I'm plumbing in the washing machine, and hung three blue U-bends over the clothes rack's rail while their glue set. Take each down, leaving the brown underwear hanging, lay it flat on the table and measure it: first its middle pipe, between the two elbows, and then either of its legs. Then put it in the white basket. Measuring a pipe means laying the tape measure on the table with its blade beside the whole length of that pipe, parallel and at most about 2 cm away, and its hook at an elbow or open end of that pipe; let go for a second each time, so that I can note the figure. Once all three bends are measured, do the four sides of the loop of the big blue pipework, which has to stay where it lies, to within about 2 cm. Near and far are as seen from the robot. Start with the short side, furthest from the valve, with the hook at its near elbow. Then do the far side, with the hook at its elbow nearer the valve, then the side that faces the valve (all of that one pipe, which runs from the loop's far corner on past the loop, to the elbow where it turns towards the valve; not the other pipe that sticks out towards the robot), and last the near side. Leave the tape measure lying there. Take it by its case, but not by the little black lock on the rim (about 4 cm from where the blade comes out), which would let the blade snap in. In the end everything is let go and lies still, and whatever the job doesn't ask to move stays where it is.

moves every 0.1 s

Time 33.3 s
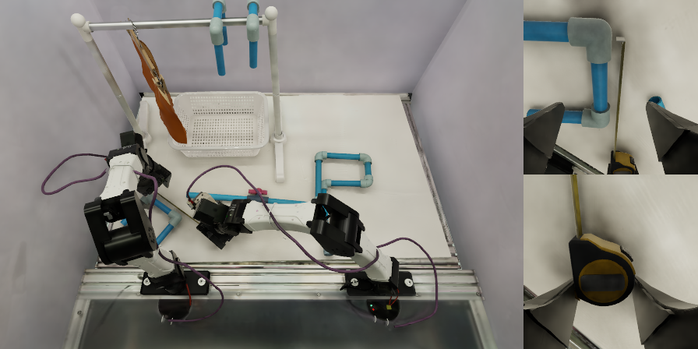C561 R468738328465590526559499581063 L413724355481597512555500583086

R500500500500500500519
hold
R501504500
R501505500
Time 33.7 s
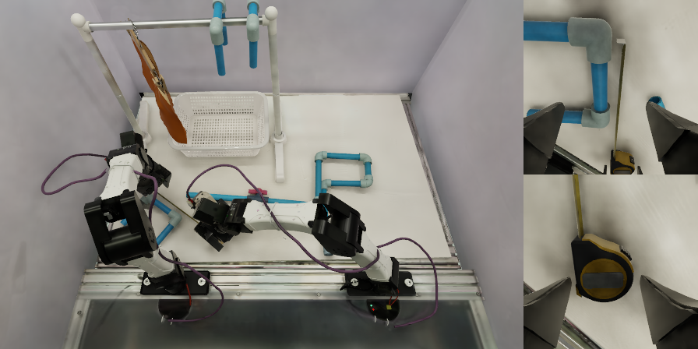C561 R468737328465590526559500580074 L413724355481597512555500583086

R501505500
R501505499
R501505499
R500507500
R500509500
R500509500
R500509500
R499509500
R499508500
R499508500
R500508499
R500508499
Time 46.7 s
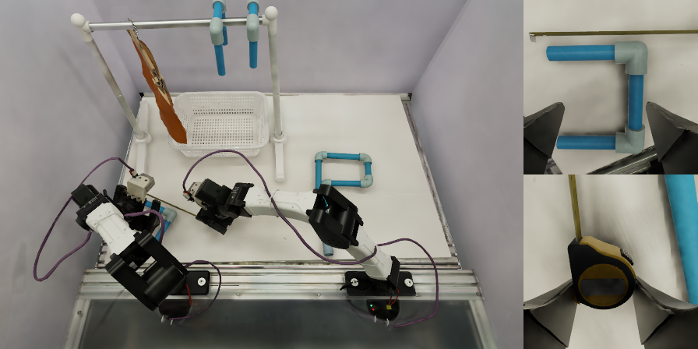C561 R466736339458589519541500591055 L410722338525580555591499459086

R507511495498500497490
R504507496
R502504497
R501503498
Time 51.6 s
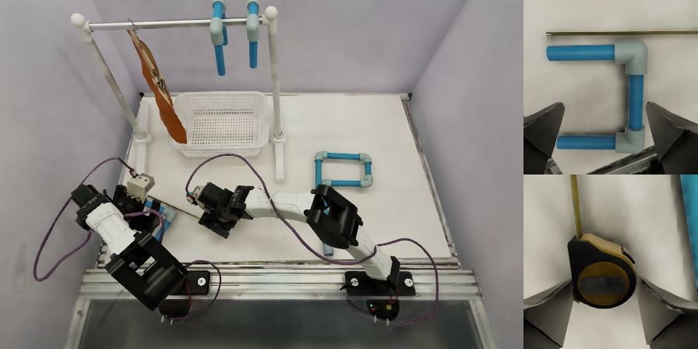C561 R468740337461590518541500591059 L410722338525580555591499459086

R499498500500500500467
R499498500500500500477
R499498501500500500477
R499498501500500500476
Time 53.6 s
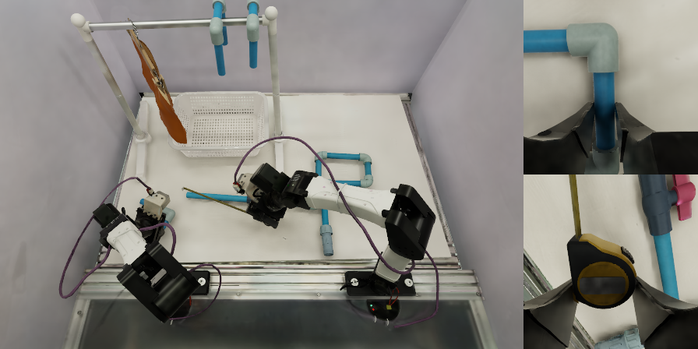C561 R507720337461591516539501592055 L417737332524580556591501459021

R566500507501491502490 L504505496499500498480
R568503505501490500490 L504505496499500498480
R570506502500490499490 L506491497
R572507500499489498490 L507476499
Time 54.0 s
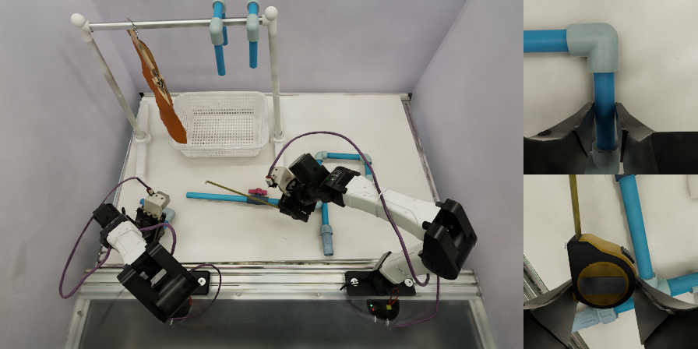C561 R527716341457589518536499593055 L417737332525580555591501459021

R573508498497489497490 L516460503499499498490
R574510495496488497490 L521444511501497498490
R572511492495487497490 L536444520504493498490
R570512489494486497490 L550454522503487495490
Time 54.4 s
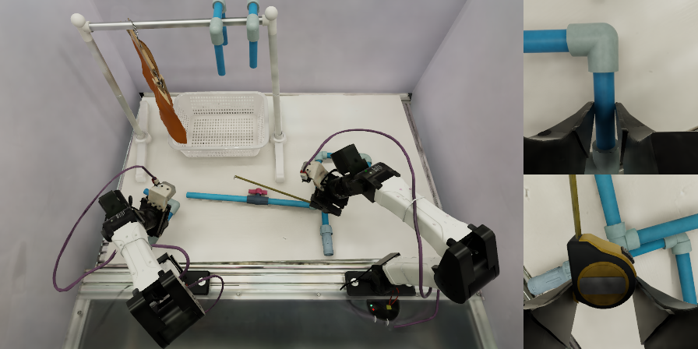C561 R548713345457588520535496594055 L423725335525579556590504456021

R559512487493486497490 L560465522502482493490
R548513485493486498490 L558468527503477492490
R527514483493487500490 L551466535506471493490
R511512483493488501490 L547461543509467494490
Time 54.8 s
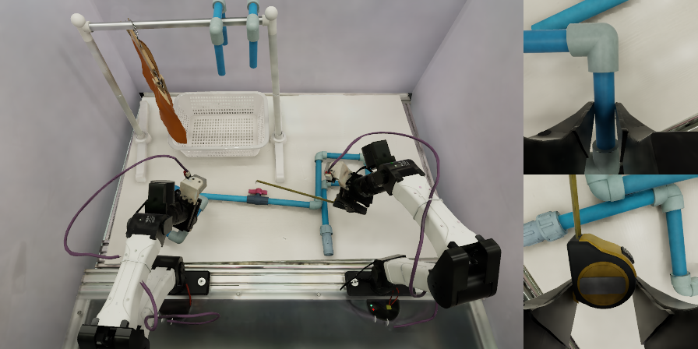C561 R566713345459590516529496596055 L448720337527581553590499456021

R500511484494490502490 L548454552514465494490
R497511486494493502490 L551450556517466494490
R497510487494496502490 L554449557519467492490
R498510488494497502490 L556447556520469491490
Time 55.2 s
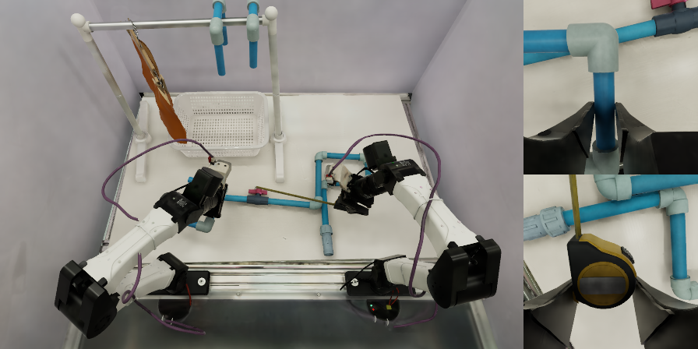C561 R566713344458590514524496597055 L466714345515580557596502472021

R498510489494498501490 L555448559520471491490
R500509491494499501490 L555446563521473490490
R500507494496500500490 L543451573522476491490
R500505497 L531456579523479493490
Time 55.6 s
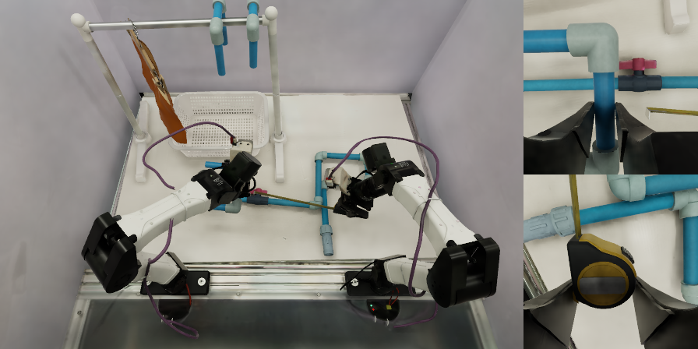C561 R565715341456589509522501598055 L483707360506574567599502489021

R501503499 L512461586523484495490
L500462590524488497490
L489463593524491498490
L487462592524494500490
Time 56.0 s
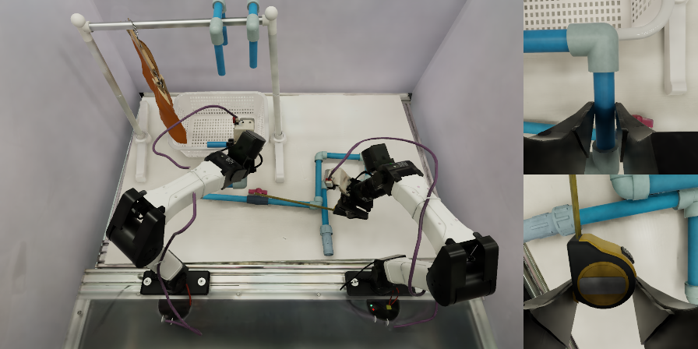C561 R565716341457590508522502598055 L484706378500567574600502499021

L492461582523497500490
L496460573522499499490
L501461551519500498490
L504462535516500497490
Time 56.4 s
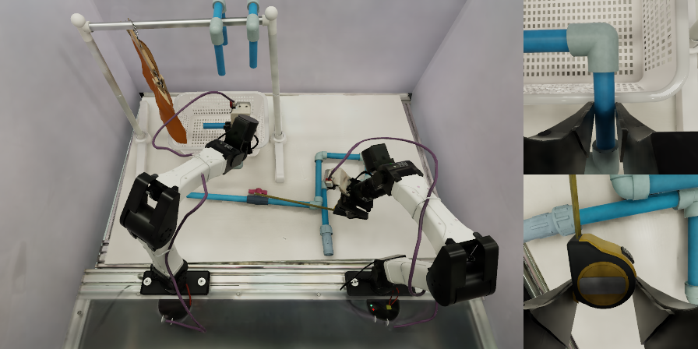C561 R565716341457590508522502598055 L480706397496559580600505502021

L506463523514500497490
L505464520512500497490
L504466518511499496490
L504467518511499496490
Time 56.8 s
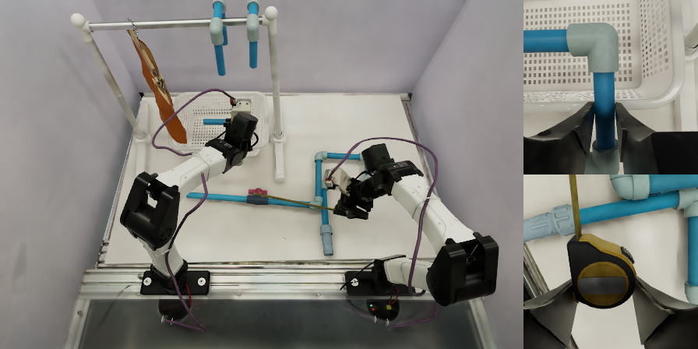C561 R565716341457590508522502597055 L481703400497556583600504501021

L503471515510499496490
L501481510507499498490
L499490504504499499490
L498494501
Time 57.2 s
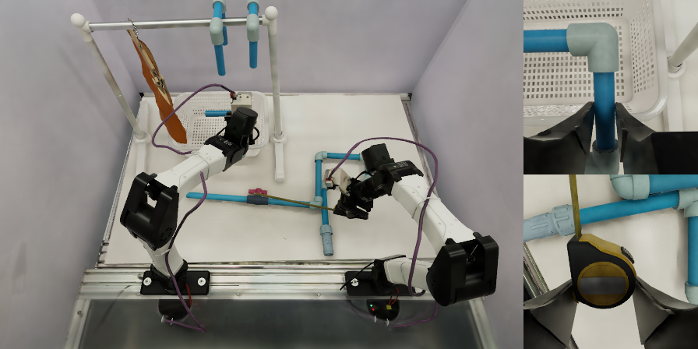C561 R565716341457590508522502597055 L483698403499550586600501500021

L497496500
L497497499
L498497499
L498498499
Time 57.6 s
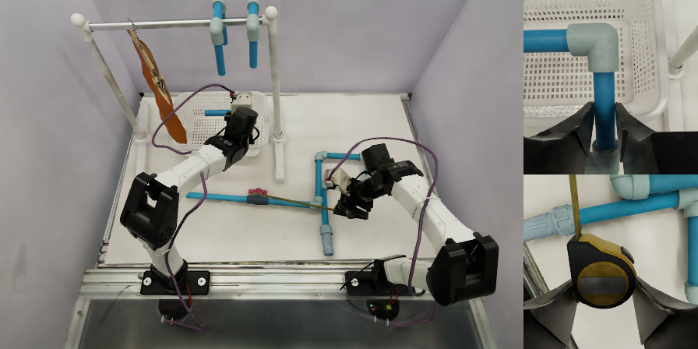C561 R565716341457590508522502597055 L482698403498550587600502501021

L499498499
L499498499
L499498499
L499498499
L499498499
hold
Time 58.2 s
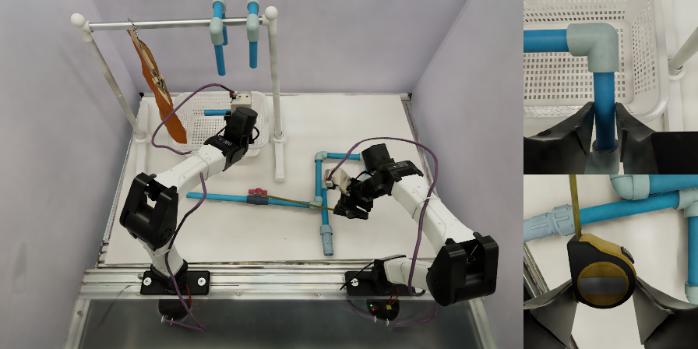C561 R565716341457590508522502597055 L482697403498549587600501501021

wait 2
L500503499
L500503499
L500503499
L500502499
L500502499
L501503514497498506490
L502504528496496511490
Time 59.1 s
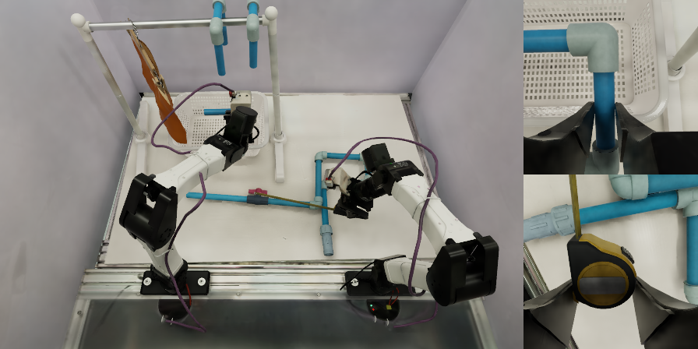C561 R565716341457590509522502597055 L483695404497549587600502502021

L504506544494495517490
L502518550491494522490
L495537544484495519490
L489548537481497514490
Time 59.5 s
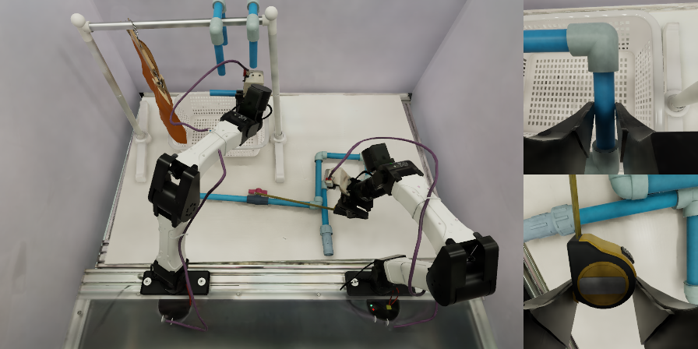C561 R565716341457590509522502597055 L486694422487550586599513507021

L483556529478499505490
L483561525476500498490
L487570519475503493490
L493579515474504489490
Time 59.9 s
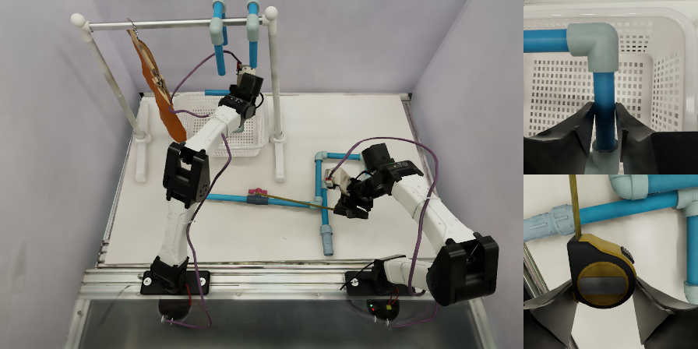C561 R565716341457590509522502597055 L479706433485562577599514508021

L496587504474505488490
L499589499475505488490
L503575493480504490490
L507559492486503493490
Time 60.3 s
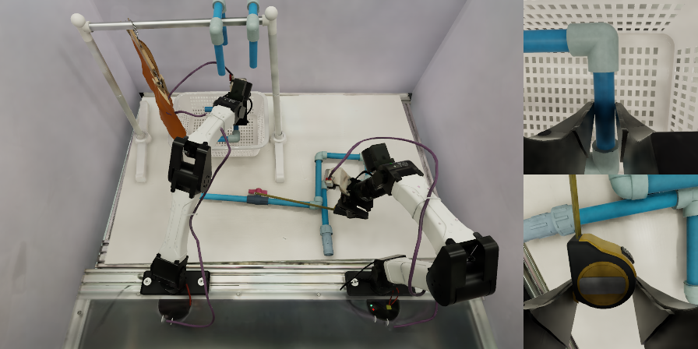C561 R565716341457590509522502597055 L475727435491577564600507505021

L510537492491503495490
L509523494494502496490
L509520494495502497524
L508519494496501497524
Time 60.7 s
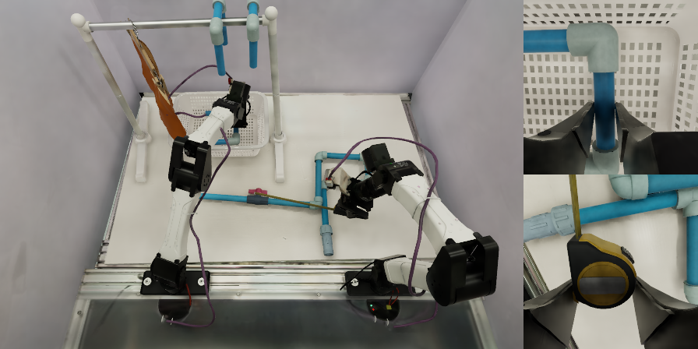C561 R565716341457590509522502597055 L475730435494578562600505504031

L507519494496501498523
L507520493495501498500
L506521491494501498500
L505520491494501499500
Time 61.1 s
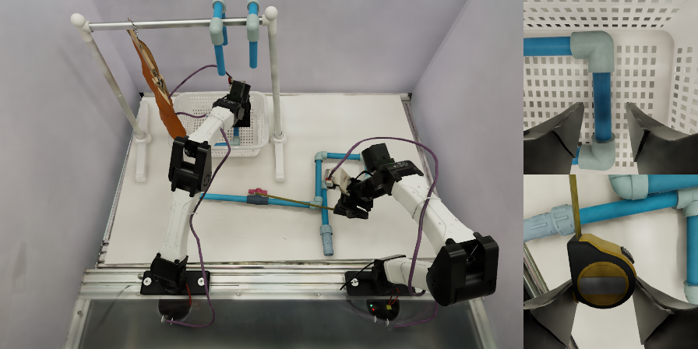C561 R565716341457590509522502597054 L476730436496578563600503504044

L503519492495501500500
L501515493495501501500
L500510494497501501500
L500504496
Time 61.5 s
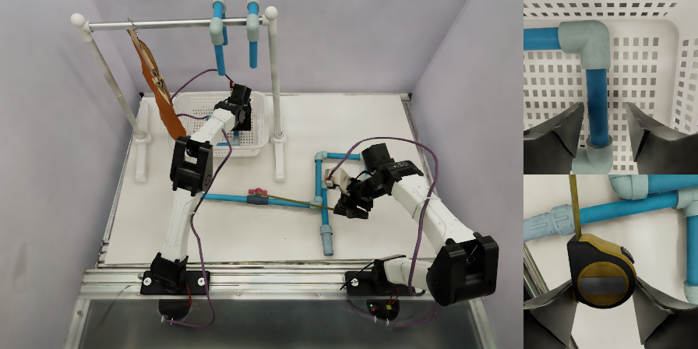C561 R565716341457590509522502597054 L477735434496580560600503503044

L499500497
L499497499
L499497499
L499497499
L499497499
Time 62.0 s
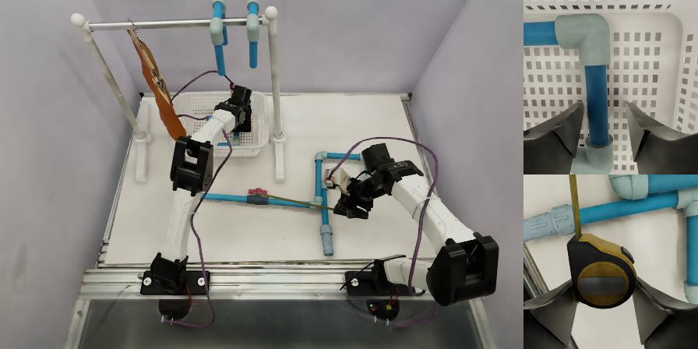C561 R565716341457590509522502597055 L477736434496581559600503503044

L500495501
L500494501
L500494501
L500494501
L500495501
L500495501
L500495501
L500495501
L499495501
L499495501
L499495501
L499495501
L499496501
L499497501
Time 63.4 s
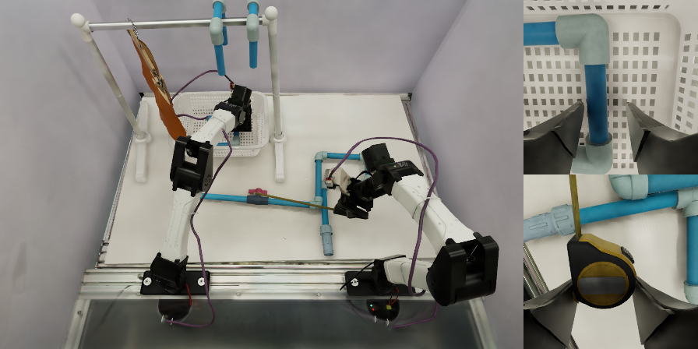C561 R565716341457590509522502597055 L477735433496581559600503503044

hold
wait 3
L500487497
L500473493
L502454482503499500500
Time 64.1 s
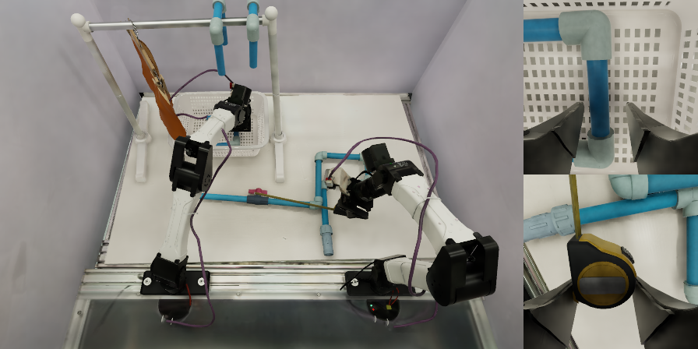C561 R565716341457590509522502597055 L476733432496581558600503503044

L505438473508500500500
L509434459514500500500
L513439451519500500500
L515447452523500499500
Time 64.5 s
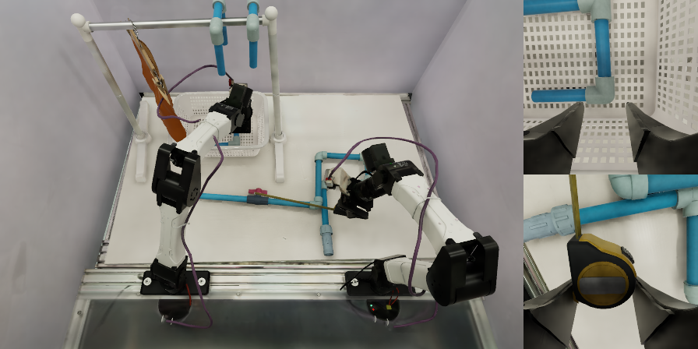C561 R565716341457590509522502597055 L478713416496575566600506500044

L516451458524499498500
L517448466522502497500
L517443470520504497500
L517440471517508497500
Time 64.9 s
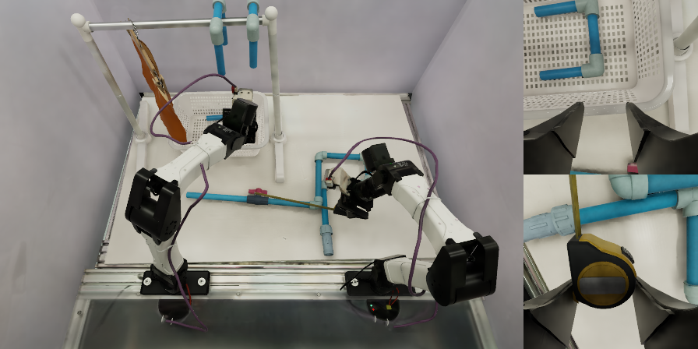C561 R565716341457590509522502597055 L482699402500563578600505496044

L516441468513512499500
L514443468511515500500
L512446467508516502500
L505448471506518502500
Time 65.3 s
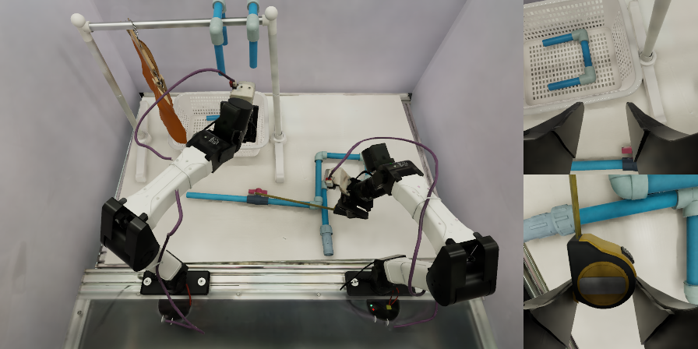C561 R565716341457590509522502597055 L485674390514548587599503483044

L500447476505520501500
L491441488506521498500
L485434496507522496500
L476434505507521494500
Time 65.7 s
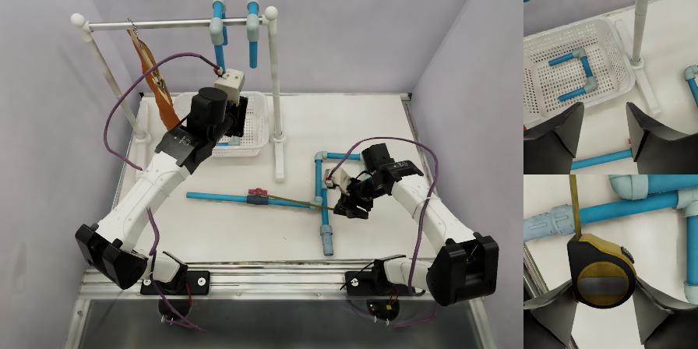C561 R565716341457590509522502597055 L479654385528539588595502469044

L477438508507523494500
L480443510506525493500
L482446511506527493500
L488454522507531492509
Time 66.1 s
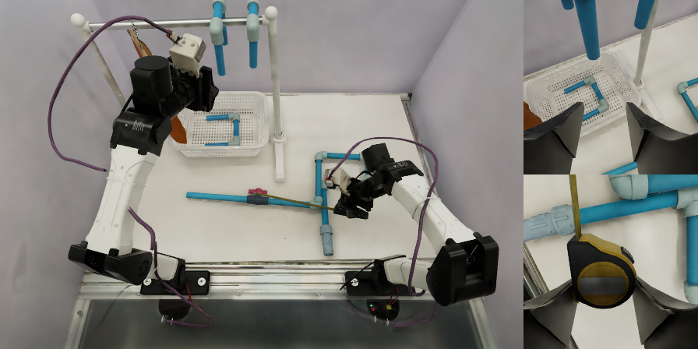C561 R565716341457590509522502597055 L465631388542526587590500457045

L493465533508534492509
L503483538508534493514
L509492537509533494508
L514495524508526495505
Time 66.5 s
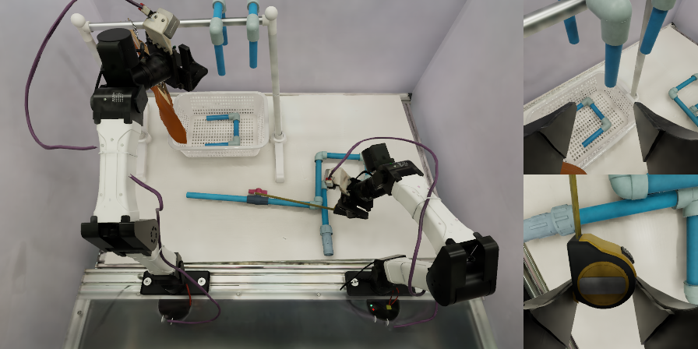C561 R565716341457590509522502597055 L460626399561518577578496438060

L515490513508519497500
L512487505508512498500
L508488505507508499500
L504493507505506499500
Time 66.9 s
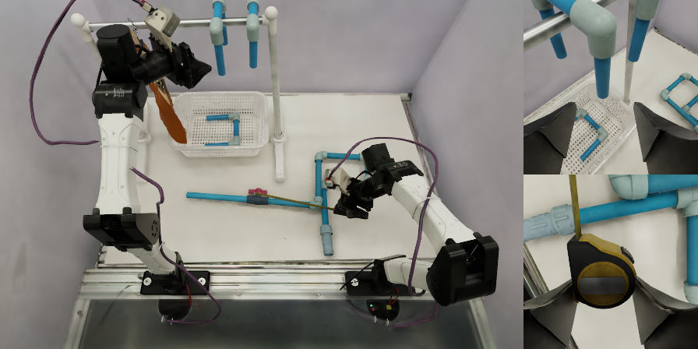C561 R565716341457590509522502597055 L463624400569513571572498430060

L503496508503505499500
L502498508502504500500
L501501508
L500504506
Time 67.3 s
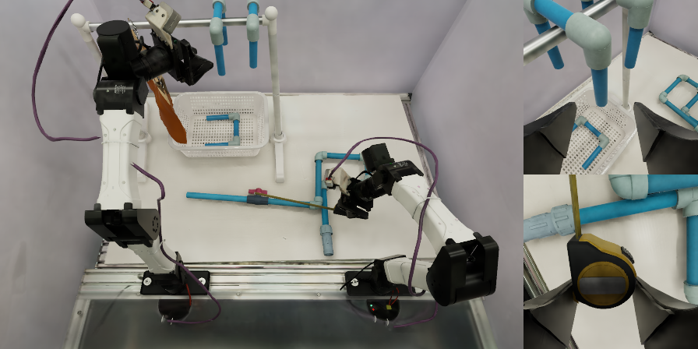C561 R565716341457590509522502597055 L465623401573511568568499427060

L499503502
L498501500
L498500499
hold
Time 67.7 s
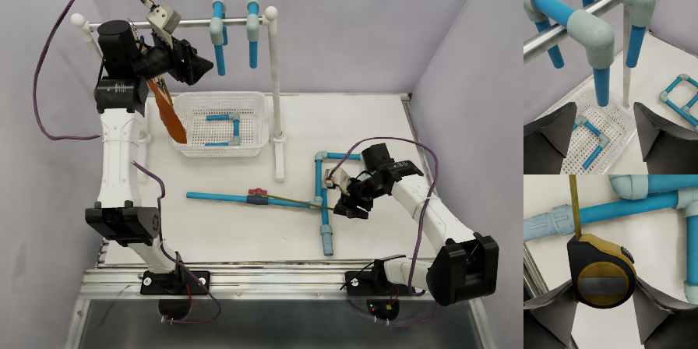C561 R565716341457590509522502597055 L464623402573511568568499427060

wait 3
L507502507
L514505516500499500500
L522508526500498499491
L527513534499497499491
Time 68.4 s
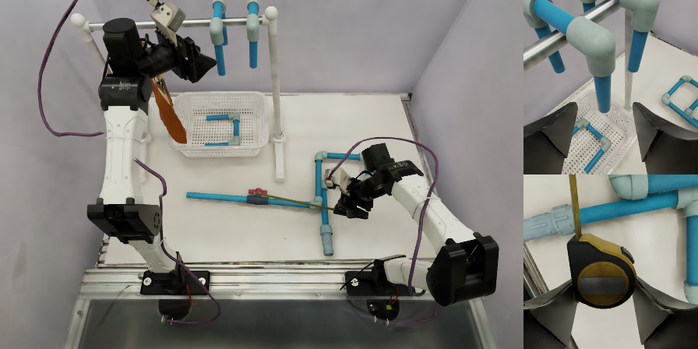C561 R565716341457590509522502597055 L468624405573511568568501427054

L525512532499497499493
L519507527499497499500
L510500517500497499500
L505496510501497498500
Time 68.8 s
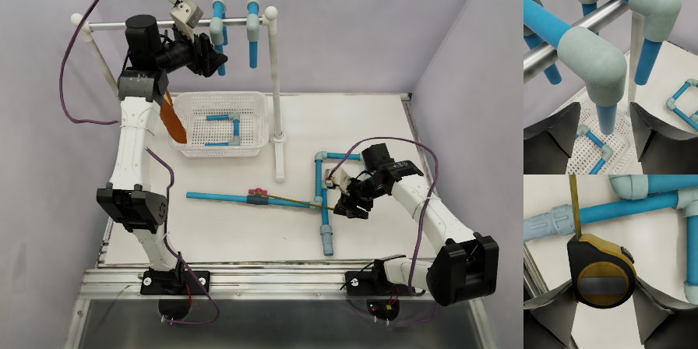C561 R565716341457590509522502597055 L473627412572512569569501428051

L503497505
L504499503
L504500503499499498460
L504500502499499498460
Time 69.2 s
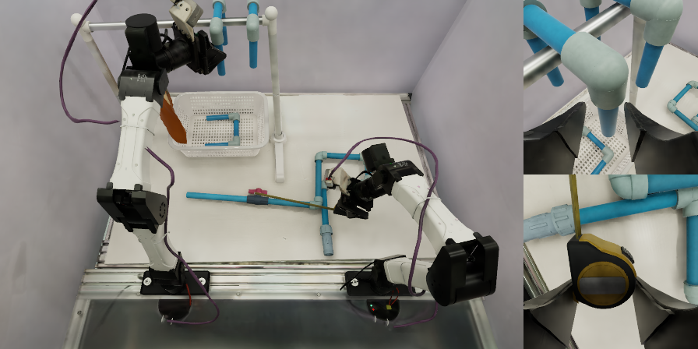C561 R565716341457590509522502597055 L473626412571511569569501428030

L504500502499499499461
L503501502499499499480
L502501502499500500480
L501502501500500500480
